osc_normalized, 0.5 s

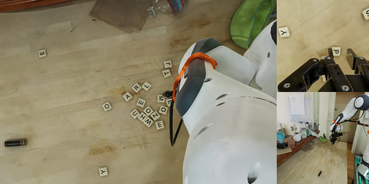R 416 -298 50, -1 0 -100, 46 89 0, 31. Camera 219 -35 893, 28 -4 -96, -13 -99 0

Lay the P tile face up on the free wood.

[0.000, 0.000, -0.082, 0.002, 0.004, -0.006, 0.30]
